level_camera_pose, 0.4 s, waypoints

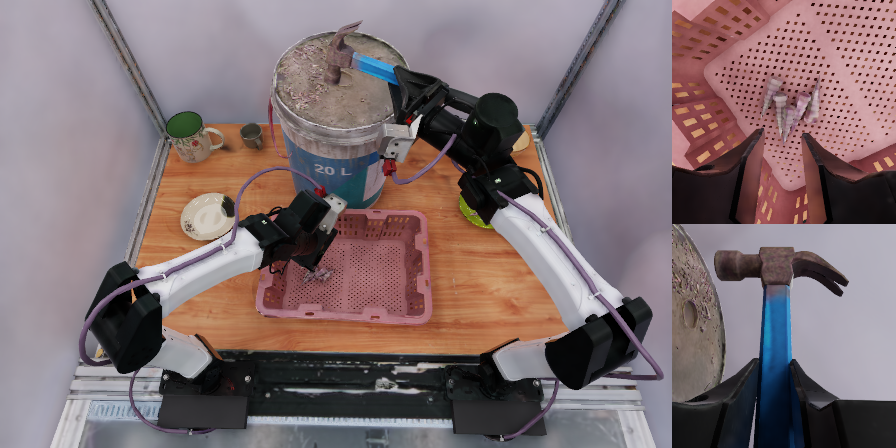R 88 478 562, -77 -15 62, 17 -99 -2, 25. L -70 843 427, 29 84 46, 80 5 -60, 32. Camera 968, -2 86 51, 100 2 0
R522620391423485562517401498025 L482711357529584546580505440032

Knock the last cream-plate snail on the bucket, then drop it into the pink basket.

R522621392424487563517402500000 L488700363539571559583500444032
